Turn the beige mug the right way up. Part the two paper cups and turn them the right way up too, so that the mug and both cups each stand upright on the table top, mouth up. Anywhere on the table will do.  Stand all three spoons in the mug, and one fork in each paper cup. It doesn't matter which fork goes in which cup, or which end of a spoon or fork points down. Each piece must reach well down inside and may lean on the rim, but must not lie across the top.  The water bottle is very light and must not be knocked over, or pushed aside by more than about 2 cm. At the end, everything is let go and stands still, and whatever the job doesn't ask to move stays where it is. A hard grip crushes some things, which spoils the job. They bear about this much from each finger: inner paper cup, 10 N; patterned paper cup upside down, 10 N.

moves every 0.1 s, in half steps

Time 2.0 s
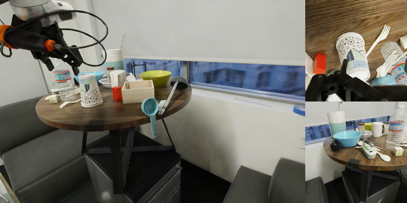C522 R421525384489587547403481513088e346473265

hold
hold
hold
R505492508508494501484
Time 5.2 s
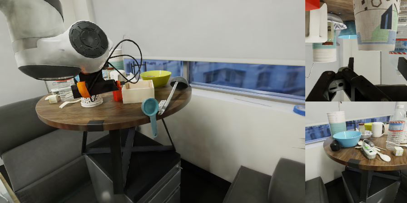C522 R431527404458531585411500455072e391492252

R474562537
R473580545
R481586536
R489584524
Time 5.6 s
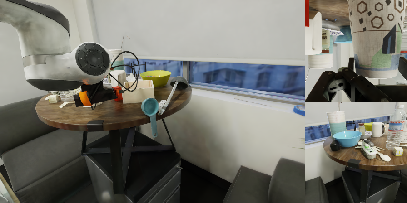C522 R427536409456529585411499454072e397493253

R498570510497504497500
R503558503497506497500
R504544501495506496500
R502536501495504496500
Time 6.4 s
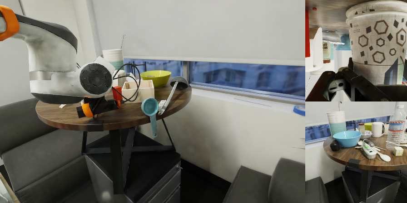C522 R427544410456528586411499455072e400494254

R499530502493502495500
R499532502493502495500
R501528503494504493500
R501524503494504493500
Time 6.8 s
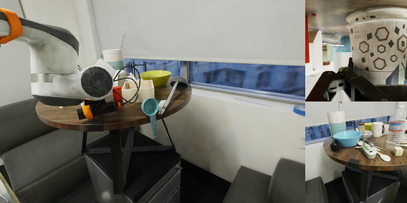C522 R427546410456528585411499455072e401494254

R501522503494504493500
R500520500496502494500
R500520500496502494500
R500518500496502494500e497484508
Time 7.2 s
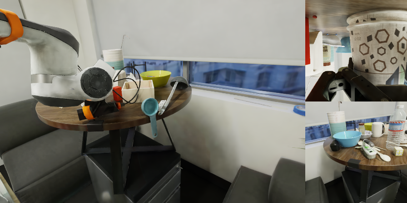C522 R427546410457528586411499455072e401494255

R499516502495502496500e497484508
R500514500495502496500
R500512500
R500510500
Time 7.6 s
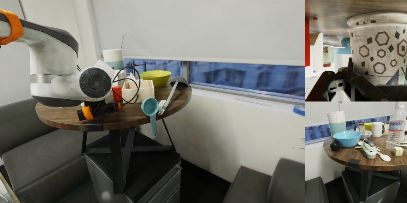C522 R427547410457529586411500455072e401494255

R500510500
R500510500
R500508500
R500508500
R501486498
R501464498
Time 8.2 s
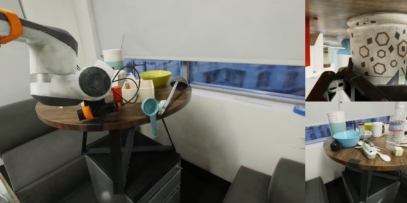C522 R427547410457530585411501455072e401493255

R501418498
R501374496
R501338492498502506500
R500318487499500508500
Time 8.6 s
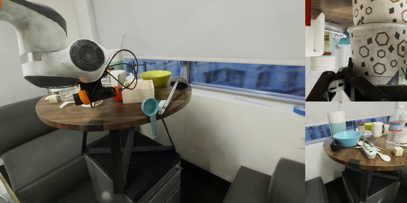C522 R427533412460533585410503456072e396489255

R496340471490506533500
R491368454481510557500
R485406435472516583500
R484430422464520598500
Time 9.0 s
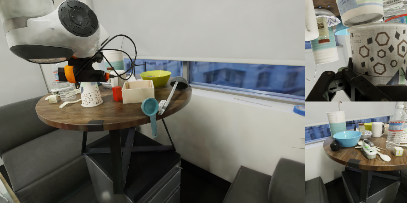C522 R426516407457531585410476463072e386486254

R476448421459522606500
R468456424456522609500
R456464435454520609500
R443472441452518608500
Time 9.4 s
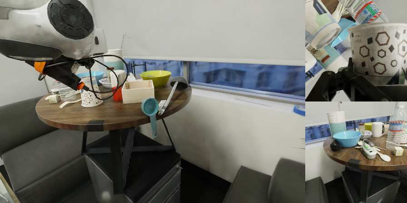C522 R422512397452524585433427483072e373483253

R434484453448516609500
R432494458446516608500
R438510471444514607500
R444522479442512607500
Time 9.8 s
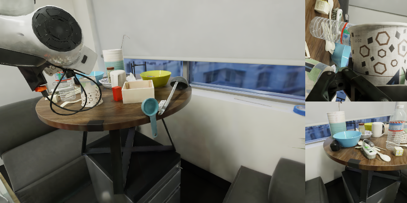C522 R414514393448521583478403511072e363479256

R450534490442510607500e464440557
R455542496439508608500e483430568
R460548500439506608500
R463552501437506607500
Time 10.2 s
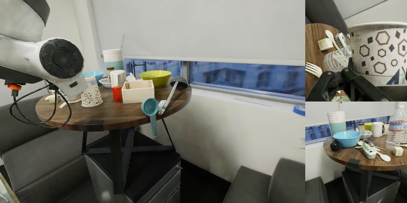C522 R407523393443517580529412539072e361471264

R465550502437506607500
R468548501439506608500
R470542500443506605500
R475538499447506600500e535444585
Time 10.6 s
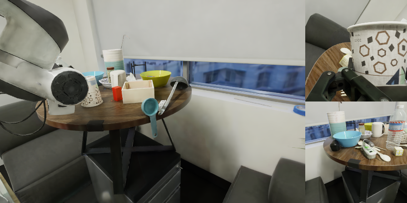C522 R402534394439513578565452559072e366462275

R478526501455506588500e531452579
R482518502461506577500
R487506500471504562500
R492496497480502550500
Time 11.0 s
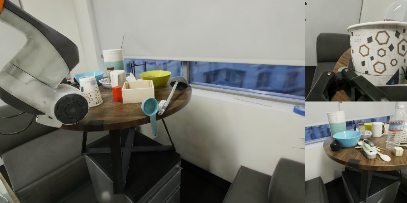C522 R399542395438509578577488562072e371456285

R497482497490502535500
R501472498497502525500
R503464499502500518500
R503460499503500514500
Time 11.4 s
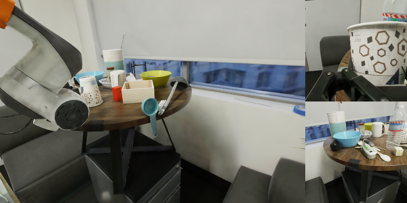C522 R398544395438508578578497562072e372455288

R503460499504500512500
R503460499507500511500
R504464499505500508500
R507472498504500506500
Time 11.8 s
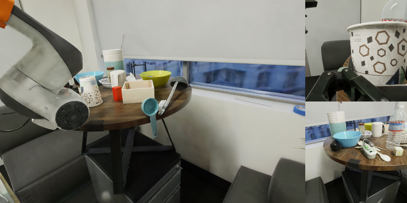C522 R398541395438504578578500562072e372455288

R507480498
R503488499
R500496500
hold
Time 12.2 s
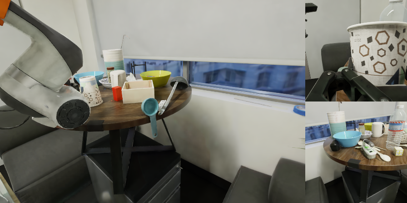C522 R399538395438503578578500562072e372455287

R498502499
R498504499
R498504499
R498504499
R498504499
R498504499
R498504499
R496504499
R496504499
R496504499
R496504499
R498504499
R498504499
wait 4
R502516501
R502528501
R502542501
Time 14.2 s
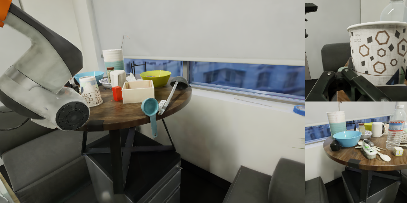C522 R399539394438502578578501562072e372455287

R502550501
R509546493
R519538483
R525526479
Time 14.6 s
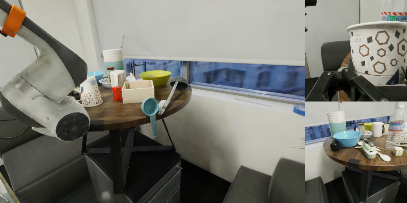C522 R399545393439503579579501561072e376454291

R527518478
R523516483499498496516
R517516489499496496516
R510510495499496496513e514488543
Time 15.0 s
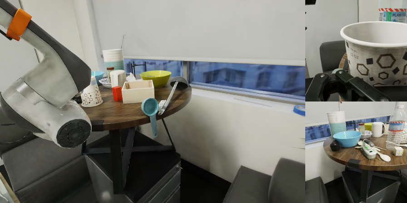C522 R402547390440503580580501560086e378453295

R507504498
R507502498
R506500500
R508500501
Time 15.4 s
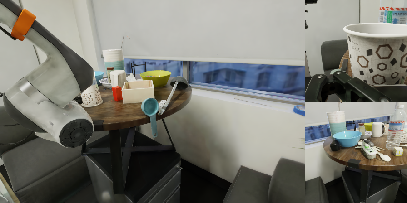C522 R402548390438503579579500562088e379452297

R506500500
R504500501
hold
R501498503
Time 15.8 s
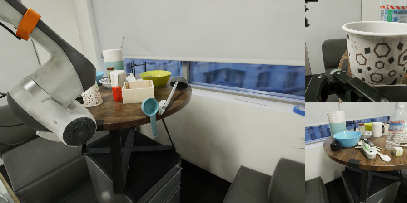C522 R402548390437504578578500563088e380452300

R501496503
R501496503
hold
hold
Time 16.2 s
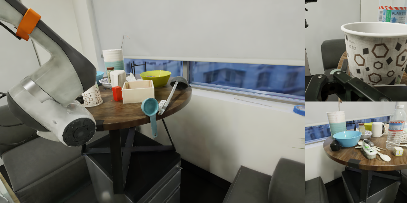C522 R403548390438504578578500562088e380452300

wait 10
R507494486
R520488469
R538470442
R556452416
R563412421
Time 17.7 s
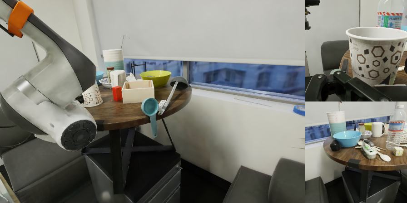C522 R407544384439502579579499561088e377452296

R560378435
R555360478491502497484
R552354515484504492484
R555384559479506488487
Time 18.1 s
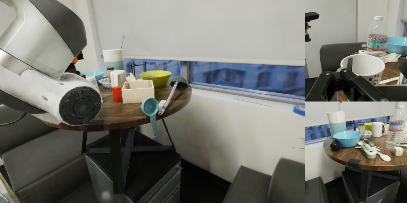C522 R415525381440504580580499560074e367455287

R568418593475510487500
R572478607474512489500
R573526610476512489500
R564562594477510492500
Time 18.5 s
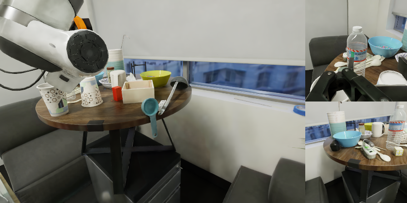C522 R423516392445514583583497556072e364456285

R558580579479508494500
R549576558481506493500
R543566546486504493500
R533548531489502494500e533482561
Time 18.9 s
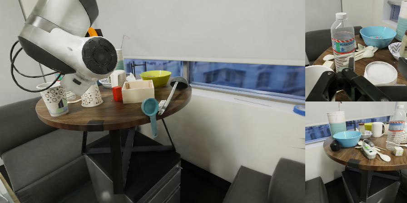C522 R428525401449520583585500553072e371453293

R527532520491502495500
R522522515493502495500
R519518511495500496500
R518516509495502496500
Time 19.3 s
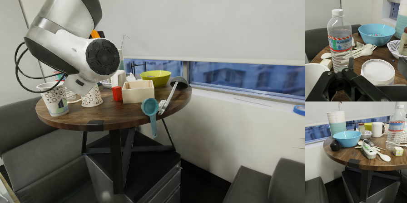C522 R429527402449522583585501552072e372452296

R518516509495500496500
R516516508495500496500
R511512506
R507510505
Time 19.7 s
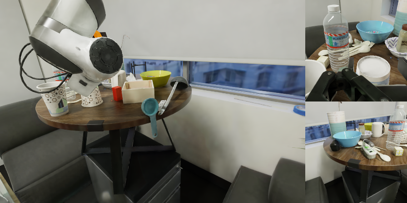C522 R431528403449524583585500552072e373451298

R501504503
hold
R498496499
R496494499
R496496499
R496496499
R496496499
R496496499
R496496499
R496496499
R496496499
